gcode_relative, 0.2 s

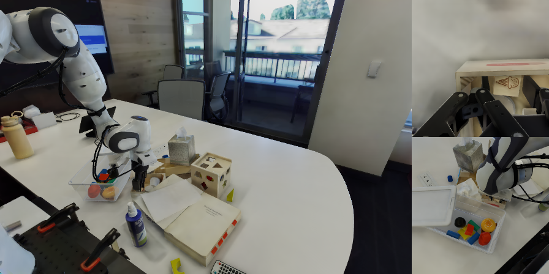R 494 111 32, -14 7 -99, 87 48 -9, 45. Camera 8 -525 666, 77 45 -45, 50 -87 -1

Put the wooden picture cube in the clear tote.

G91 G1 X-0.7 Y0.0 Z0.0 A0.0 B0.0 C0.0 S45.6
